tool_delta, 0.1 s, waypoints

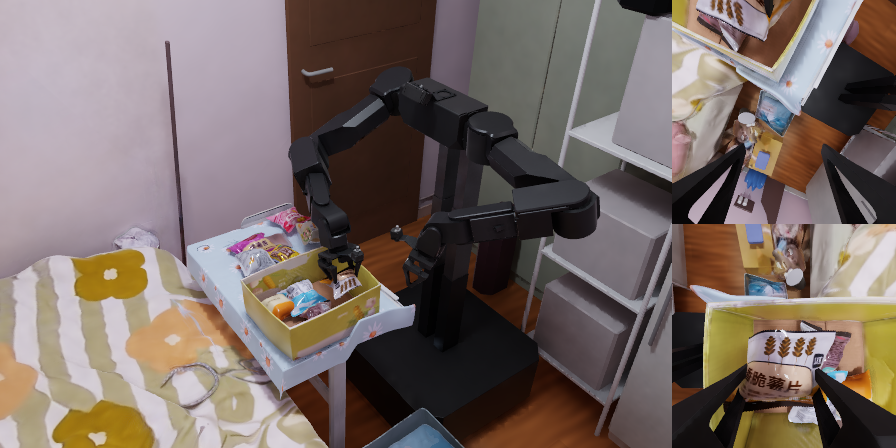R 24 1105 1341, 19 93 -30, -82 -2 -57, 63. L 214 1044 1292, -23 97 12, 47 0 88, 86. Camera 1241, 0 56 83, 100 0 0

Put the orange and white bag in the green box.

R475499562502497503498 L500500500500500500502
